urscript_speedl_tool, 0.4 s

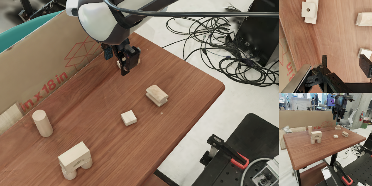R -54 631 574, 0 100 3, 64 2 -77, 60. Camera 749, 0 79 61, 100 0 0

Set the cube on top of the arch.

speedl(in_tool([0.150, -0.090, 0.090, 0.00, -0.01, -0.02]), a=5)
rq_move(83)
